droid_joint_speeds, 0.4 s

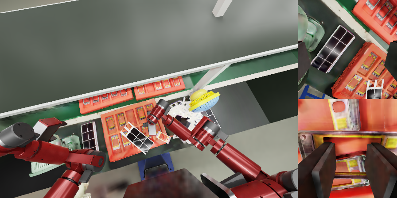R joints 153 -115 -119 -42 17 106 -41, 345 -42 69, -1 1 -100, 98 -17 -1, 29. L joints -138 -113 88 -113 36 142 -23, 419 430 299, 27 1 -96, 64 -75 17, 78. Camera 275 -8 904, 30 -8 -95, -25 -97 0

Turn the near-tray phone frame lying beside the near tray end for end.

[0.00, -0.05, 0.14, -0.03, -0.17, 0.07, -0.05, 0.51, 0.00, 0.00, 0.00, 0.00, 0.00, 0.00, 0.00, 0.00]
